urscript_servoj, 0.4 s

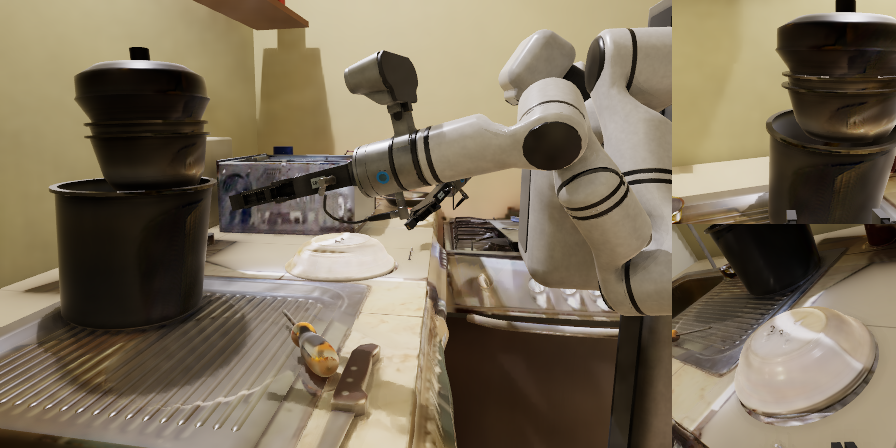R joints -24 72 -87 -116 -64 -52 138, 280 -198 56, 51 69 -51, 59 -72 -36, 5. L joints -1 -108 43 121 107 75 -152, 430 327 182, 94 -25 -25, -25 -97 1, 62. Camera 213 907 262, 20 -96 -18, -98 -20 -1
servoj([-0.4258, 1.2510, -1.5247, -2.0273, -1.1155, -0.9121, 2.4082]) # right
rq_move(235) # right
servoj([-0.0179, -1.8843, 0.7471, 2.1175, 1.8708, 1.3004, -2.6500]) # left
rq_move(0) # left

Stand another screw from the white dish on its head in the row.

servoj([-0.5204, 1.5954, -1.4948, -1.7435, -0.9938, -1.1296, 1.7436]) # right
rq_move(255) # right
